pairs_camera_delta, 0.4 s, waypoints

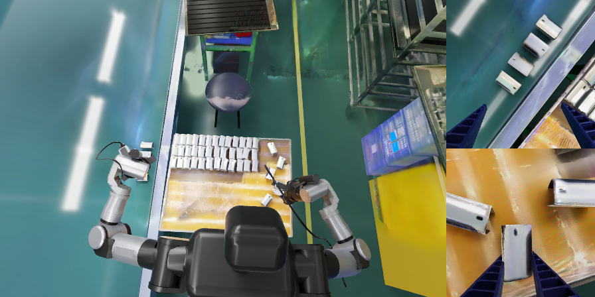R 303 231 1294, -37 18 91, 35 -88 31, 35. L -399 95 1195, -21 5 98, 81 -55 20, 103. Camera 1319, -1 -34 -94

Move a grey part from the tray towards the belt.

R: position x=+0 y=-4 z=-15 rotation rx=-0.1 ry=-0.2 rz=-0.3 grip=-8 | L: position x=+16 y=+7 z=-8 rotation rx=+0.4 ry=-3.1 rz=-7.8
